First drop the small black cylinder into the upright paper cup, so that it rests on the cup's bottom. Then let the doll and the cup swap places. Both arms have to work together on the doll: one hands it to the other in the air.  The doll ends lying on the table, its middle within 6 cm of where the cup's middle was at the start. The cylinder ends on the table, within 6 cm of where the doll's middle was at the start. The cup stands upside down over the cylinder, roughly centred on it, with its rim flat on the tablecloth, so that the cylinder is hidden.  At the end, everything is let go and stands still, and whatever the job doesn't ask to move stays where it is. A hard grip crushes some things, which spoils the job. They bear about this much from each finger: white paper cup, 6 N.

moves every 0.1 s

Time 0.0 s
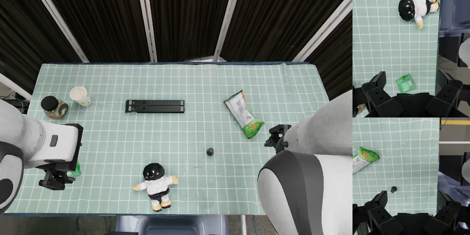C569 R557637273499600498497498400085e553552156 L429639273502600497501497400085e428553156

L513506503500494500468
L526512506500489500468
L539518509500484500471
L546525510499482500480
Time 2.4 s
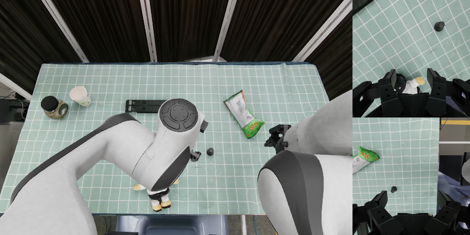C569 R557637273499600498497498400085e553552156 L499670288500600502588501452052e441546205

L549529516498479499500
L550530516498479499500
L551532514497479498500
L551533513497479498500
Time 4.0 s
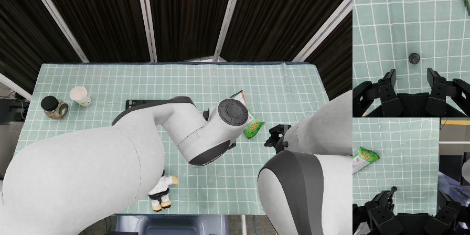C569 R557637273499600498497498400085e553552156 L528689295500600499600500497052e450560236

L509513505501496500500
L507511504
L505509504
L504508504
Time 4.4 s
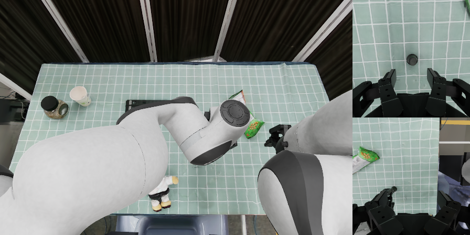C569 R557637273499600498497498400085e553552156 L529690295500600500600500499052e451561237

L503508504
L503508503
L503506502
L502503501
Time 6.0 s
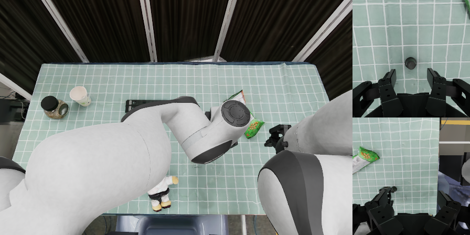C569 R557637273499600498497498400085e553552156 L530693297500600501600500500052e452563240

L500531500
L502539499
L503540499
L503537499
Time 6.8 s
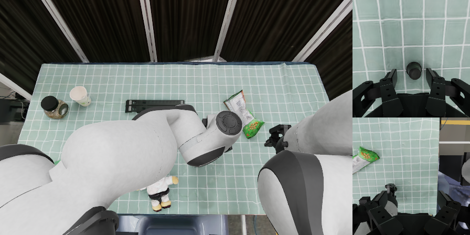C569 R557637273499600498497498400085e553552156 L529706296500600500600500500045e456568245

L506502504500499500460
L505502503500499500460
L504503502499500500469
L502504501499500500478
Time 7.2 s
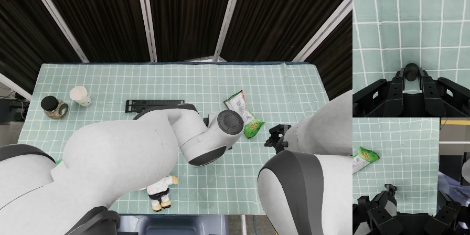C569 R557637273499600498497498400085e553552156 L530705297500600501600500500021e456569245

L500504501499500500479
L500504500499500500479
L499504500
L499504499
L499504499
L499504499
R501503504501492499500 L497489500
R503506509502484498500 L496475501
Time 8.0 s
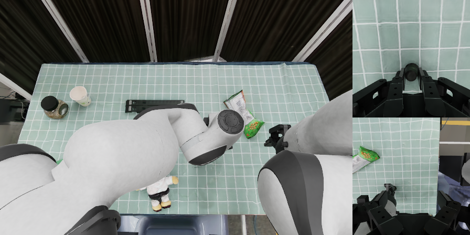C569 R557637273500600498500498400085e553552156 L530705297500600501600500500021e456568245

R504510513503477496500 L494461501
R505513515504474495500 L492448501
R506517515503472495500 L487439499
R506518514503472496500 L483435498
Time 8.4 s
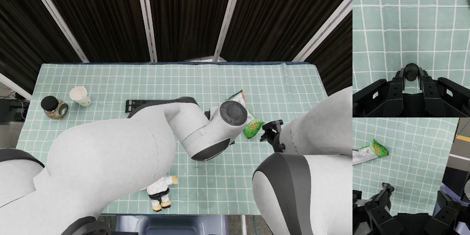C569 R558638278503600503524502403085e555551158 L530696300500600501600500502021e454565242

R506518514503472496500 L474439499
R506518514503472496500 L467445499
R506518514503471495500 L457457501
R506518514504471495500 L450468501
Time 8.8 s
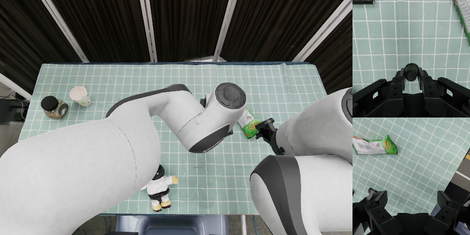C569 R559641281505600507546504411085e557550160 L526683304501600501600499502021e449559236

R505518514504471495500 L446479501
R505518514504471495500 L444485501
R505517514503471495500 L444489501
R505517514503471495500 L445491502
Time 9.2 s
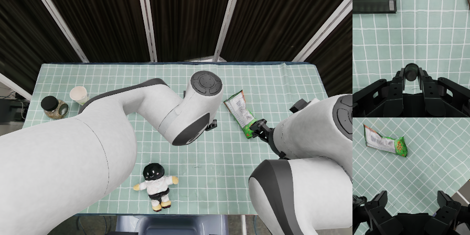C569 R561645286507599514571505430085e559549163 L511680309500600500600500501021e444556233

R505517514503471495500 L446491503
R504518514503471495500 L447491504
R504518514503471495500 L448490505
R504518514503471495500 L448490505
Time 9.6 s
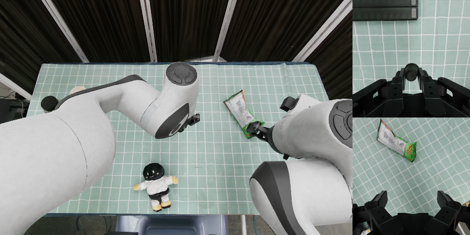C569 R562648291507598520588503452085e562548166 L497680314499600499600501501021e440555232

R504518514504471495500 L449490505
R504518514504472495500 L449491505
R504518514505472497500 L450491505
R504517513506473499500 L451491506
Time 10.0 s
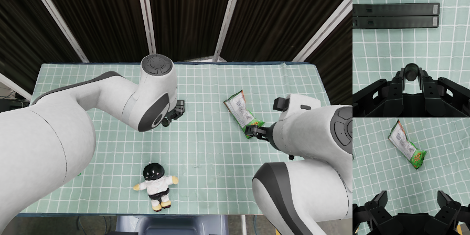C569 R563651295504596526597502478085e565548169 L483680320499600499600501501021e437554232

R504517513509474502500 L452491506
R505516512510474504500 L452491506
R504516511512475506500 L453491506
R502516511512475508500 L453491506
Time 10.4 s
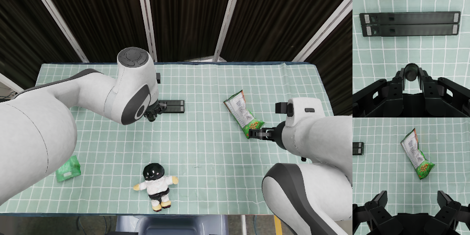C569 R565654299495594535600505500085e570548172 L471680324499600499600501501021e434554232

R500515511512475509500 L454491507
R499515511512476509500 L455490508
R498513511513476509500 L456490509
R498511511513476509500 L457490511
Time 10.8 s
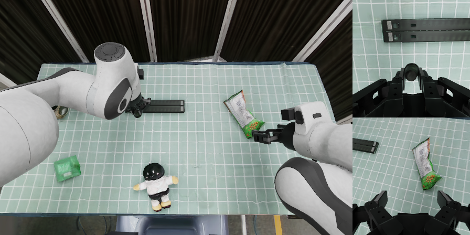C569 R567658303479588542596512524085e582550176 L457680328498600499600502501021e431554233

R497508512514475509500 L457490513
R497506513514475510500 L458491514
R497504514514475511495 L459492514
R497504514514475512495 L459494515
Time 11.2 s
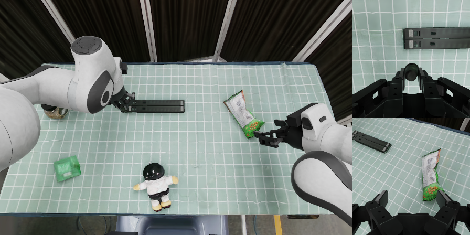C569 R568662307461580545585513550081e599560178 L441679334498600500600502501021e427555233

R496504514514475512500 L460496515500501497490
R496504513514474513500 L460496515499501497490
R497503513514474512500 L460496515499502497490
R497503513514474512500 L460496516499502497490
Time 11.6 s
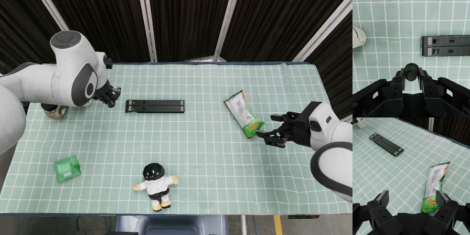C569 R569664310446572544572513568080e613571179 L429679338498600501600502501021e424556236

R498504514514474512500 L460495516499502497490
R499505514514474512500 L460495516499501497490
R499505515515474512500e542575511 L460495516499501497490
R500506515515474512500e537575515 L461495517499501497490
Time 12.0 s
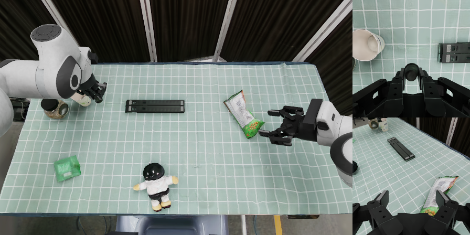C569 R570667313429561535550509586080e625588182 L414679344497600501600503502021e420559240

R500506516515474512500 L461495517499502497490
R501507516515474512500 L461494518499502496490
R500505513511482510500 L463494517499502496490
R500504510507489507500 L468494516499501496490
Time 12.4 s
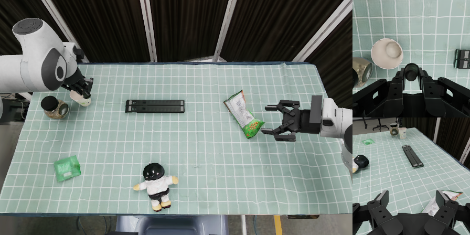C569 R571668317418551526531503595080e632602186 L403679348497600500600503501021e416562243

R498502505504494504500 L474494514500501496490
R498501500503496502500 L486494509500502496490
R499501498502497501500 L490493507500502496490
R500502498501497500500 L492492505500502496490
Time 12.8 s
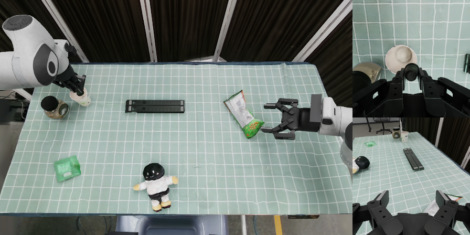C569 R570668318415547524528501596080e633607188 L395680352497600500600503501021e414565246

R500501498 L492491505500502497490
L491491504500501497490
L492491504500501497490
L492492503500501496490
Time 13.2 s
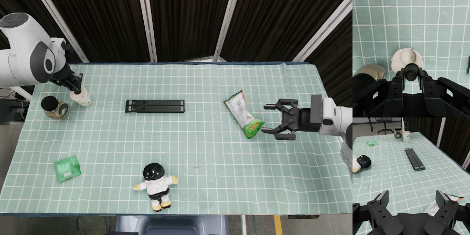C569 R570669318415547523526500596080e633608188 L392680354497600500600503501021e413567247

L493492503500502496490
L493492503500502496490
L496492501500502496490
L499491500500501496490
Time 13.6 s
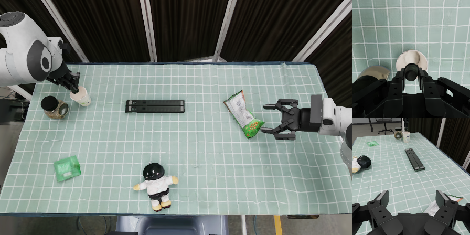C569 R570669318415547523526500596080e633608188 L389680355497600500600503501021e412568248

L502491499500501496490
L503491499500501496490
L503491499500501496490
L503491499500501497490
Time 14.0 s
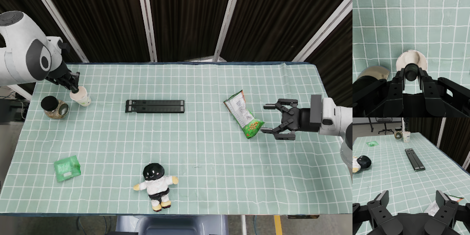C569 R570669318415547523526500596080e633608188 L389680355498600500600502501021e411568248

L502491499
L501493498
L501495497
L501496496
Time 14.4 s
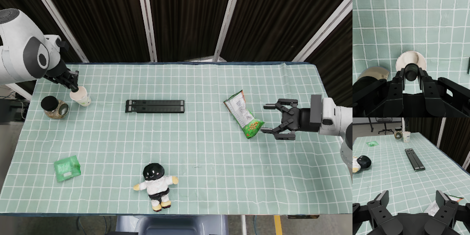C569 R570669318415547523526500596080e633608188 L389679355500600500600500500021e411568248

L502497496
L502497497
L502498497
L502500497
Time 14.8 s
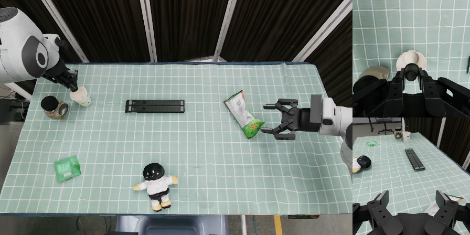C569 R570669318415547523526500596080e633608188 L389678355500600500600500500021e411567248

L502501497
L502502497
L501501498
hold
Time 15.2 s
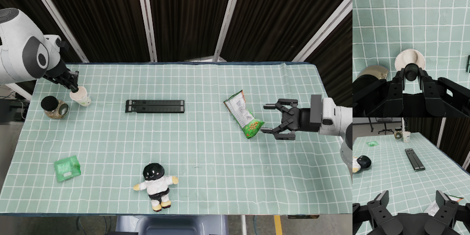C569 R570669318415547523526500596080e633608188 L390678354500600499600500500021e412567248

hold
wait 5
L500510501
L500517502
L499522503
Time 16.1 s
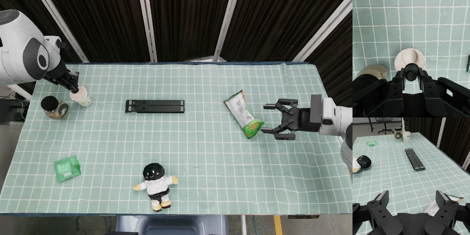C569 R570669318415547523526500596080e633608188 L390679354500600500600500500021e412567247

L499520504
L498520506
L497519507
L497518507
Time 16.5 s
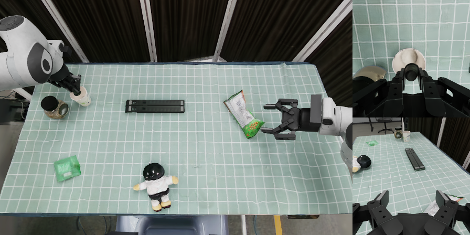C569 R570669318415547523526500596080e633608188 L390683353500600499600500500021e411568248

L497518507
L496518507
L496518507
L496517507
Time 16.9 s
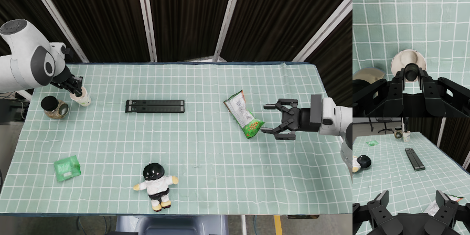C569 R570669318415547523526500596080e633608188 L390686354501600500600499500021e411569250

L496514507
L496511506
L496508506500500501540
L495507506500500501540
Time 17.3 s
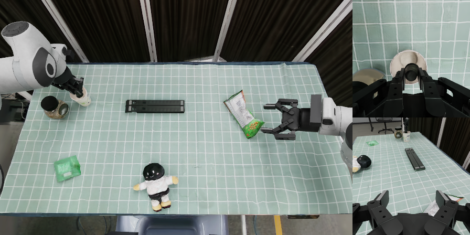C569 R570669318415547523526500596080e633608188 L390687354501600499600499500025e410570250

L495507507500500501540
L495507507500500501540
L496506507501500501540
L496505507500500501538
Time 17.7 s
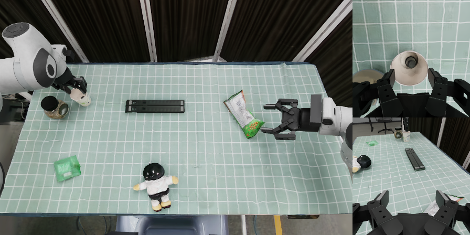C569 R570669318415547523526500596080e633608188 L390689354501600500600499500060e410571251

L497503506500500501529
L498501505500500501520
L499499503500501501511
hold
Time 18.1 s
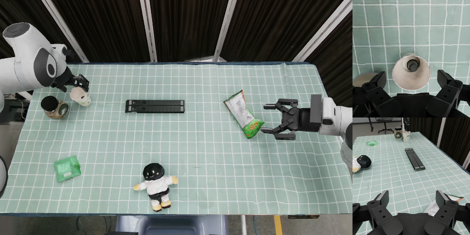C569 R570669318415547523526500596080e633608188 L389690356501600500600499501085e410572252

L501498499
L501499498
L501499497
L500499497
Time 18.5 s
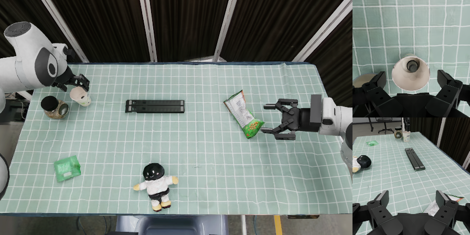C569 R570669318415547523526500596080e633608188 L389689356500600500600500500085e410572252

L500499497
L500499497
L500499497
L500499497
L500499497
L501499497
L501499498
L501499498
L500499498
L500499498
L500499498
L500499498
L500499498
L500499498
L500499498
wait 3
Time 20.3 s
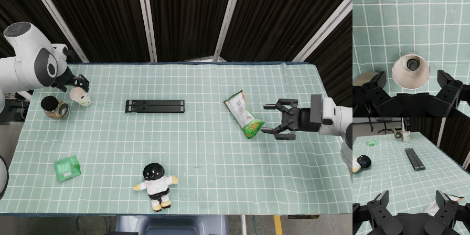C569 R570669318415547523526500596080e633608188 L389689355500600500600500500085e410572252

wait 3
L500512501
L500523501
L500529502
L500532505
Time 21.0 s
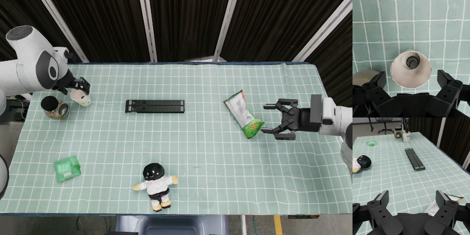C569 R570669318415547523526500596080e633608188 L389691353500600498600500500085e410572252

L499532508
L499530509
L499522510
L499516510
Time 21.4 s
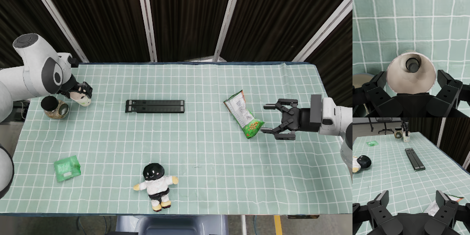C569 R570669318415547523526500596080e633608188 L389699352501600498600499500085e409575254

L499510511502500501494
L499507511502500501494
L499507511
L499507511
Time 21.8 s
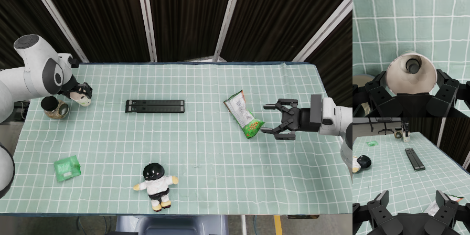C569 R570669318415547523526500596080e633608188 L389699353501600499600499500079e409575254

L499507510
L500506508
L500504507
L499502505
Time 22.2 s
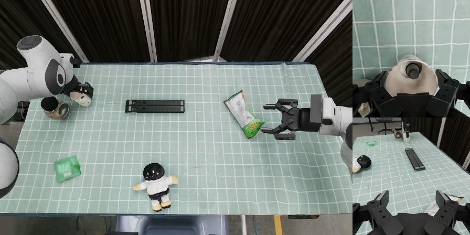C569 R570669318415547523526500596080e633608188 L389701355500600500600500499079e409577256

L499500503
hold
L500498499500499500484
L500498498500499500484
